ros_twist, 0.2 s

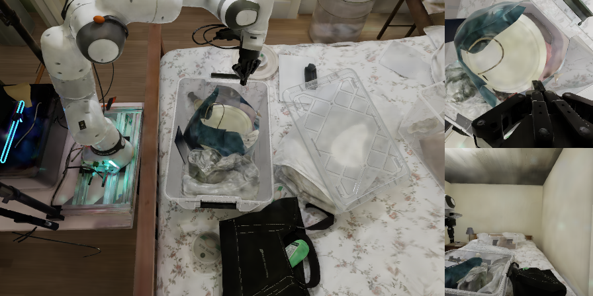R 544 155 344, -12 -29 -95, 77 57 -28, 1. Camera 442 -548 1196, 1 45 -89, 100 -4 0

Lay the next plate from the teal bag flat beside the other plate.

twist: {linear: {x: -0.006, y: -0.030, z: -0.121}, angular: {x: 0.33, y: -0.32, z: 0.04}}
gripper: {position: 0.041}
